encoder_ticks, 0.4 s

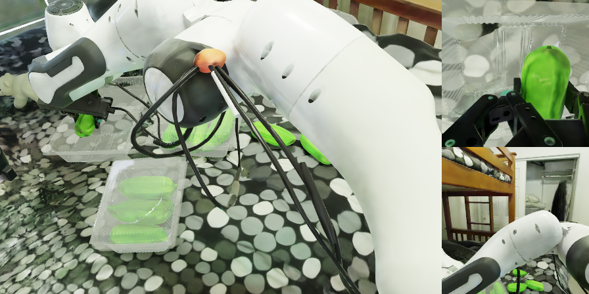R joints 52 65 1 -55 0 138 49, 515 683 94, 16 25 -96, -7 97 24, 47. Camera -250 176 724, 72 16 -67, 13 -99 -10
2640,2792,2059,1417,2043,3623,2611,47

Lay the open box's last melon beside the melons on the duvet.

2639,2680,2059,1357,2043,3542,2612,6
